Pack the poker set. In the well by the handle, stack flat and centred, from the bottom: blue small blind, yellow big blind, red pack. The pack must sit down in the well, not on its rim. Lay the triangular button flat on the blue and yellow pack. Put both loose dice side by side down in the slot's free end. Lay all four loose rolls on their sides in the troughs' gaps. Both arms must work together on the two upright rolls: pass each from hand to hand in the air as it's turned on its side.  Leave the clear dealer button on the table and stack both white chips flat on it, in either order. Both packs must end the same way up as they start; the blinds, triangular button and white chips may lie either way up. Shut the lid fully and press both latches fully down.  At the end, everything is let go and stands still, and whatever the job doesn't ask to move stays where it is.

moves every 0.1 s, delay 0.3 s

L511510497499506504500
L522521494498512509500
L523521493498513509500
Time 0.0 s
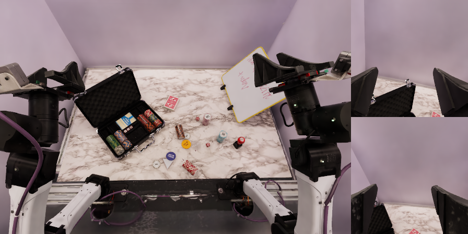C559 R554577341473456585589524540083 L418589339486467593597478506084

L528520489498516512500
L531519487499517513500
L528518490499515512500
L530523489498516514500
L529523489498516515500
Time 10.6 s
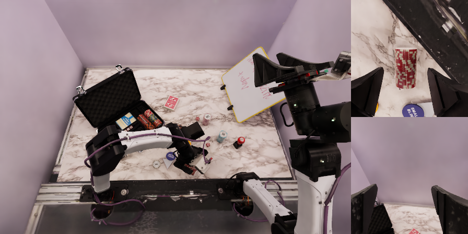C559 R554577341473456586589524540083 L517710306548577459434501425066

L501523501
L500518500
L500516500499500501480
L499516499499500502480
L498516499499500503485
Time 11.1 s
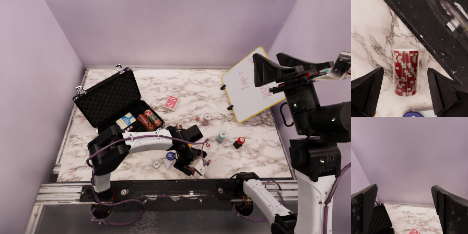C559 R554577341473456586589524540083 L518714306549577459434503425066

L498515499499500503500
L497514499499500503500
L497510499
L499504500
L501500501500500500483
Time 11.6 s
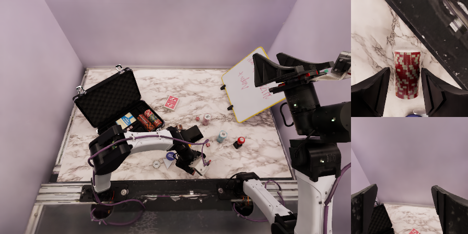C559 R554577341473456586589524540083 L518717306549577459434502425047

L501499501500500499483
L501499501500500500487
L500500500500500500490
L500500500500500500490
L500500500500500500490
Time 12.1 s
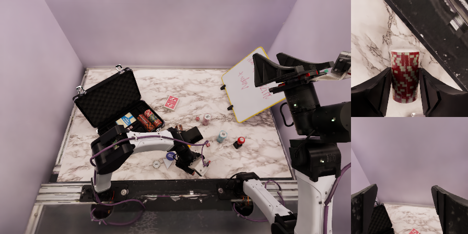C559 R554577341473456586589524540083 L517719306548577459434501425040

L500478500
L500456500
L494446503500496500490
L491438508502491498490
L481447512503483498490
L473458515504476499490
L468472517504472500490
L466484517504470501490
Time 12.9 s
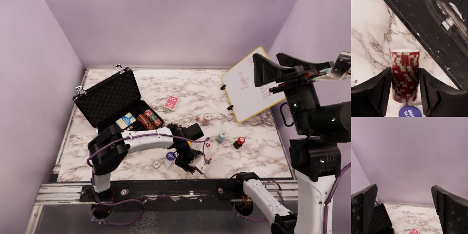C559 R554577341473456586589524540083 L516710306547578459436498423040

L471486521505469500490
L475484524506469498490
L477482526507468496490
L476481527507468496490
L476482527508468496490
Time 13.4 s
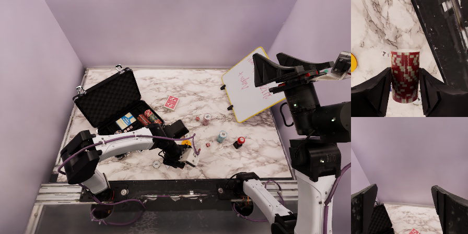C559 R554577341473456586589524540083 L501706310552582476462496407040

L475483527508468497490
L475484527508468497490
L474485527508468497490
L473485528508467497490
L472485528509467497490
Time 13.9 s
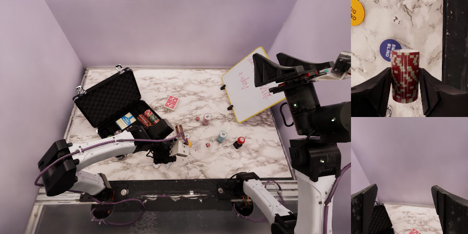C559 R554577341473456586589524540083 L489704315554584498496500400040

L472485529509467498490
L471486529509467498490
L469486528509467499490
L467488527508467499490
L465488525508467500490
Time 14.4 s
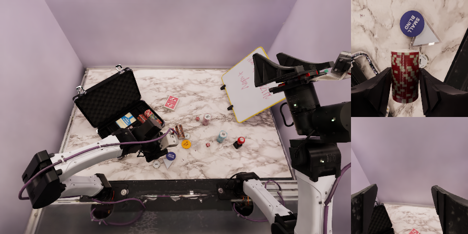C559 R554577341473456586589524540083 L477704321549585519531504405040

L464488525508467500490
L462489524508467501490
L461489524508467501490
L461490524508467502490
L461490523508467502490
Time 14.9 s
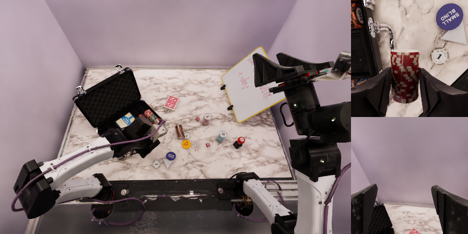C559 R554577341473456586589524540083 L466702328537585538562508422040

L460490523508467502490
L459489523508467503490
L458489523509467503490
L458488523509467503490
L458488523509467504490
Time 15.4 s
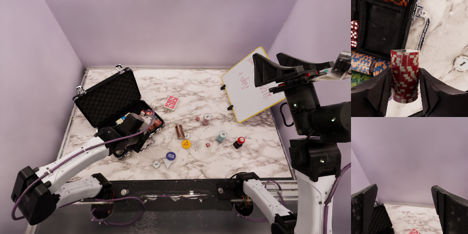C559 R554577341473456586589524540083 L454702333521585548583511445040

L458487523509467504490
L458487523509467505490
L458486524509467505490
L459483525510467505490
L459480527511467506490
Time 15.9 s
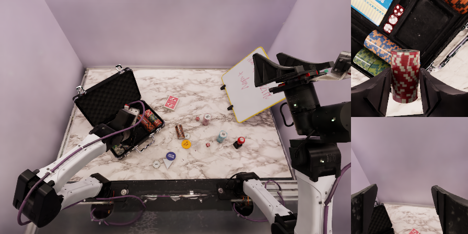C559 R554577341473456586589524540083 L440703339498585553597515481040

L459478528512467506490
L458478527512467507490
L456479526511467507490
L456479524511467508490
L466479520510475507490
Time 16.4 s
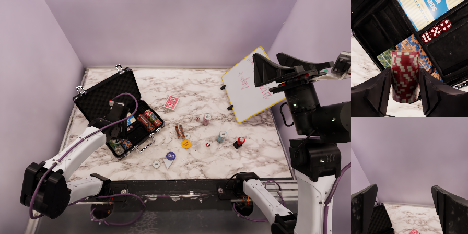C559 R554577341473456586589524540083 L427704344476584549597518515040

L468480518510476508490
L470480516509477508490
L470481516509478508490
L472485514508481508490
L477488511508486508490
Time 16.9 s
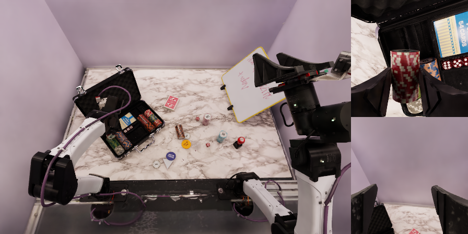C559 R554577341473456586589524540083 L417704349461582542588520543040

L480490510507489508490
L482490510508491508490
L482491511508492508490
L482492512508492508490
L482494511508492508490
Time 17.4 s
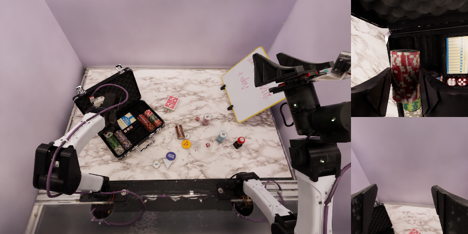C559 R554577341473456586589524540083 L412705351454582535580521556040

L483494509507493508490
L484492507507494508490
L485490506507494508490
L485489506506495508490
L486489506506495509490
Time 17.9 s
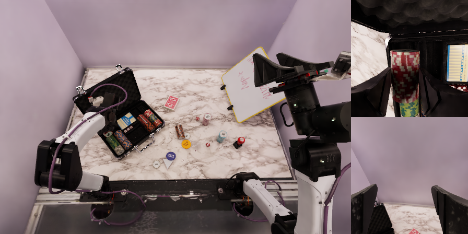C559 R554577341473456586589524540083 L411707352453581535578520559040

L486489505506495509490
L487489505505495508490
L489491503504496507490
L492492502503497505490
L494494502502498503490
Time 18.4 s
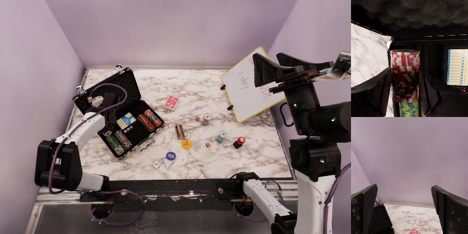C559 R554577341473456586589524540083 L409706353450579536576520561040

L497495501
L499497501
L500497501
L501497501
L501498501
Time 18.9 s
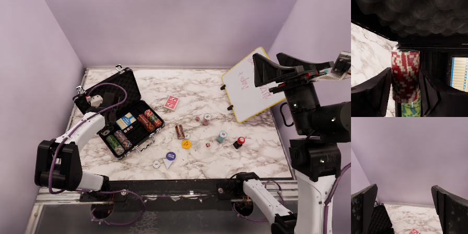C559 R554577341473456586589524540083 L407705353445575536573523564040

L501498501
L501498501
L501498501
L501498501
L501498501
L501498501
L501499501
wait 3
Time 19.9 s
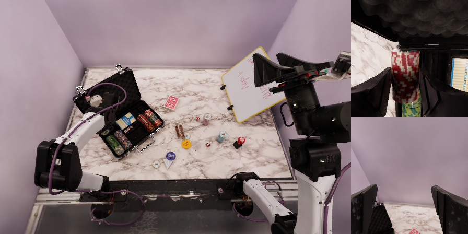C559 R554577341473456586589524540083 L407705354445575536573523565040

hold
L502506499
L504512498
L503516497
L503521497
L506522493
L508521490
L508517491
L509515491
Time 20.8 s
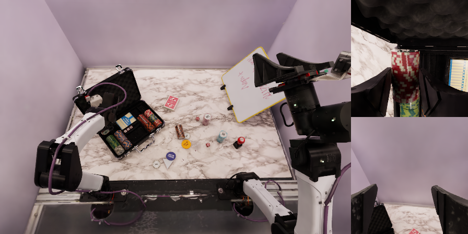C559 R554577341473456586589524540083 L407705354445575537573521565040

L509514490
L508514489
L506513489
L503511491
L502510491
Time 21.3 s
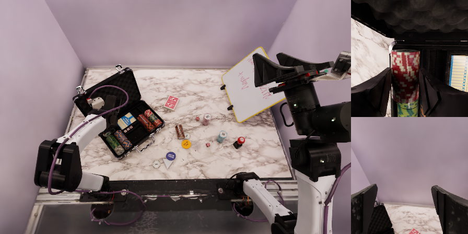C559 R554577341473456586589524540083 L409708353446575537573520565040

L502510491
L501512492
L501514492
L500514492
L501512493497501501490
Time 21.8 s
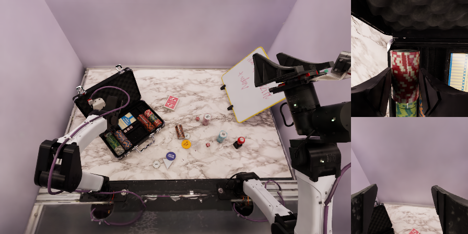C559 R554577341473456586589524540083 L409708352446575537573520566040

L501510494497501501490
L501509494497501501490
L501509494497501501490
L501509494497501501490
L501508495497501501490
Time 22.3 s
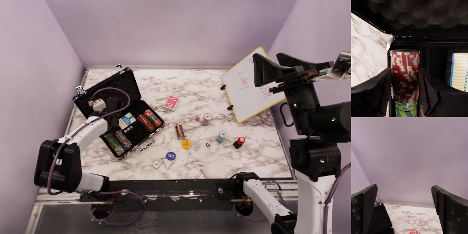C559 R554577341473456586589524540083 L409710352446575538573520566040

L500506495
L500505497
L499504498
L500503498
hold
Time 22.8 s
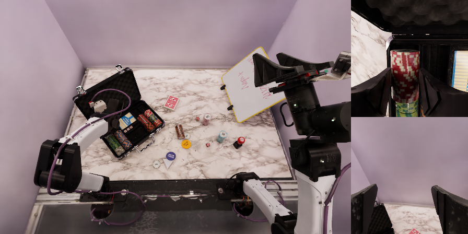C559 R554577341473456586589524540083 L410711351446575537573521565040

hold
hold
hold
L500500499500500501514
L500500499500500500508
L499500499500500500506
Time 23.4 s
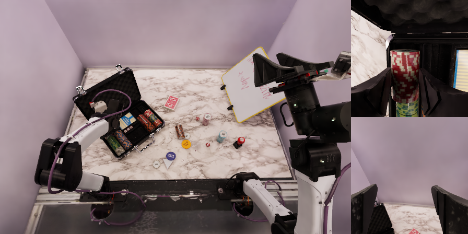C559 R554577341473456586589524540083 L410712351445575537573522565040

hold
hold
hold
hold
L501480499
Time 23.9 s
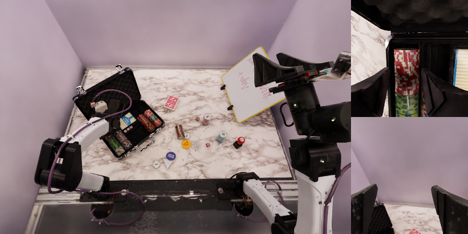C559 R554577341473456586589524540083 L410712351445575537573522564048

L502459500
L517455502501502499500
L532459505503504498500
L539476500501506498500
L542490496499506498500
L541495498499504497500
L545497502500504497500
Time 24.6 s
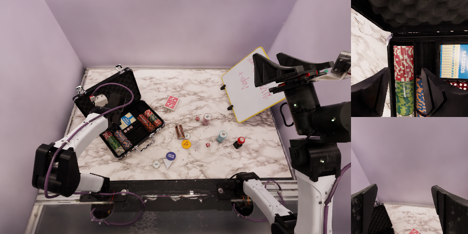C559 R554577341473456586589524540083 L415701352447575541576520562048

L532497503
L533497504502502498500
L535496505502502497500
L544496506502504497500
L550497507502505496505
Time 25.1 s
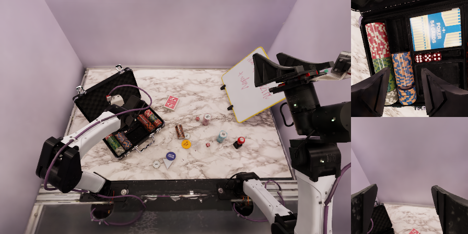C559 R554577341473456586589524540083 L431700351454577545582518554048

L549497506502505496505
L548498505502504496500
L549497505502505496500
L550498504502505497500
L549498504502505497500
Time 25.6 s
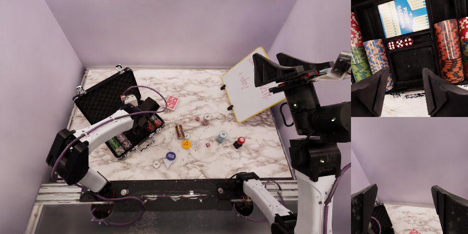C559 R554577341473456586589524540083 L446700353460577549587515548051

L534498503502503497500
L534498503501503497500
L536497504502503497500
L548497506502505497500
L553499504502507497500
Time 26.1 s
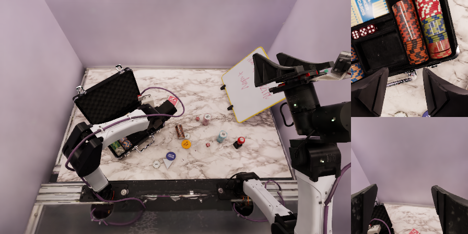C559 R554577341473456586589524540083 L464701354467577554591510540052

L551499503501507497500
L549499503501506497500
L535498503501504498500
L536499502501504498506
L535500501500504498506
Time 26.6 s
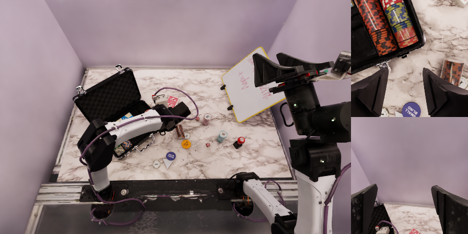C559 R554577341473456586589524540083 L481701355475577558594506532052

L539499502501505497500
L537500501501505497500
L527506500500504498500
L520509501
L516512502
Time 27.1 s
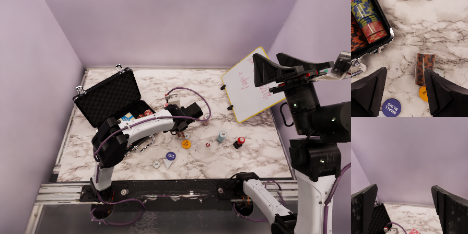C559 R554577341473456586589524540083 L495701357481577561596503526057

L516511502
L517509502501502497500
L517508502501502497500
L516508502501502497500
L515510501500502497500
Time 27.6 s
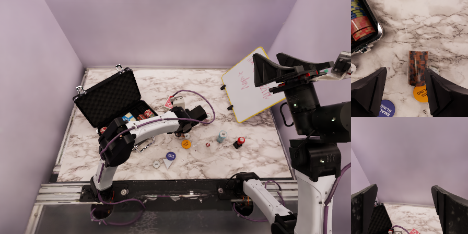C559 R554577341473456586589524540083 L498705356481577561597505524057

L514510501
L512508501
L510506500
L509505499
L508505499
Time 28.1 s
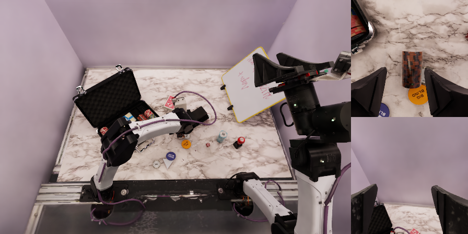C559 R554577341473456586589524540083 L501707357483577562597502523057

L508505498
L507504498
L506502499
L504500499
L503498501
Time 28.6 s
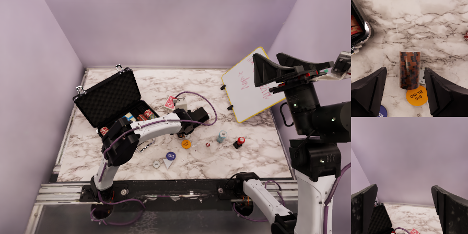C559 R554577341473456586589524540083 L502708357484577562597502523057

L502497501
L502497501
L501498501
hold
hold
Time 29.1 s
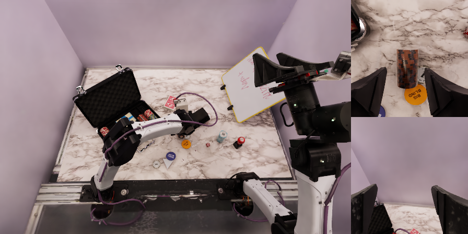C559 R554577341473456586589524540083 L503709357485577562597501522057

hold
L500509499
L500518499
L500527498500499501508
L498534496500499502508
L497531495500499502506
L497523497
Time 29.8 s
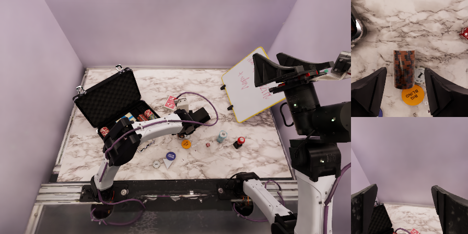C559 R554577342473456586589524540083 L504709357486577562597500522058

L497512499
L497507500
L495507499501498501481
L494507498500498502481
L493507498500498502486
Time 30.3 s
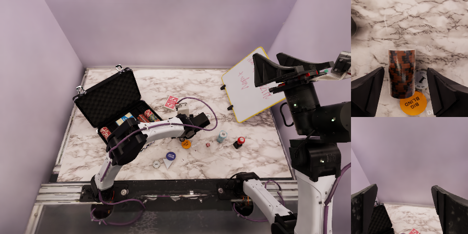C559 R554577342473456586589524540083 L505717357486577562598501521064

L494507498
L494506498
L495504498
L497501500
L498500501501499501483
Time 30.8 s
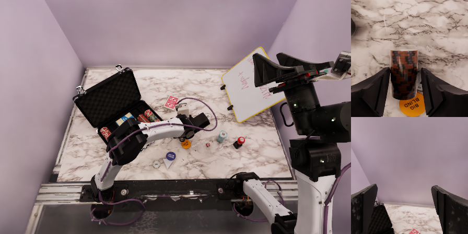C559 R554577342473456586589524540083 L505718357485577562598501522046

L499499501501500501483
L499499501501500501487
L498499501500500501490
L498499501500500501490
L498499501500500501490
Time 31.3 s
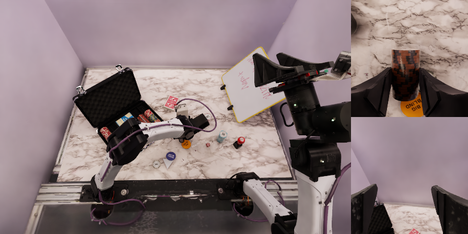C559 R554577342473456586589524540083 L504719356485577562597501523040

L498479500
L498459500
L493440501
L492424504502498499490
L476420505502495498490
L475432503502495498490
L462432504502493499490
L456441507502491499490
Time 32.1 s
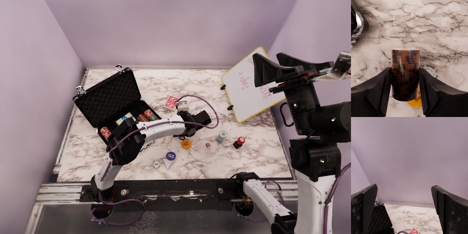C559 R554577342473456586589524540083 L503711355481578559597506523040

L451447508502491499490
L449450507503491498490
L447457506503491498490
L445467504502491500490
L445474503501491501490
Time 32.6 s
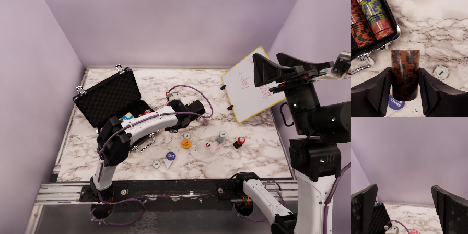C559 R554577342473456586589524540083 L491697356474579556595510530040

L445479504501492502490
L445480503501493501490
L446480503502494501490
L446480504503494501490
L448480506503495500490
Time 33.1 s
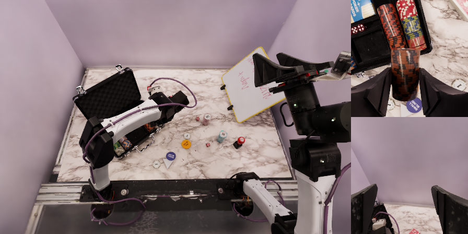C559 R554577342473456586589524540083 L473691358466579551590512541040

L450482507504495500490
L451483508504495500490
L452485508504495501490
L453486508504495501490
L453490508504495501490
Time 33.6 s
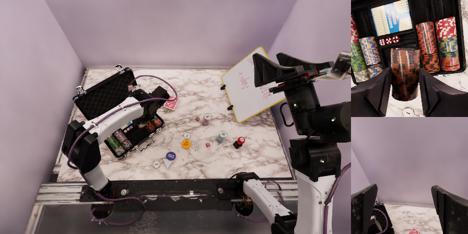C559 R554577342473456586589524540083 L452691357458579545585517550040

L452493508504495501490
L453495508504495501490
L456500509505496502490
L460504510505497501490
L466506510506497501490
